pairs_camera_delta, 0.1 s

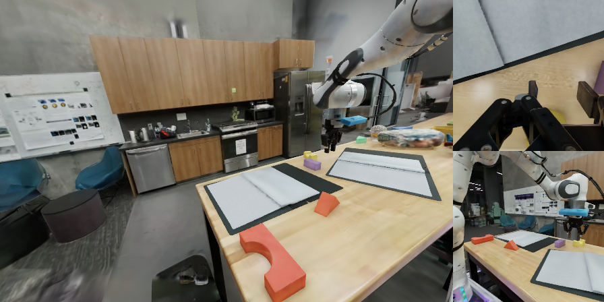R 537 -4 804, 7 95 29, -89 19 -42, 45. Camera 369, -10 -95 -30

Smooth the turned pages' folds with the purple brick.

position x=-35 y=+9 z=-11 rotation rx=+0.8 ry=+3.8 rz=-0.4 grip=-1
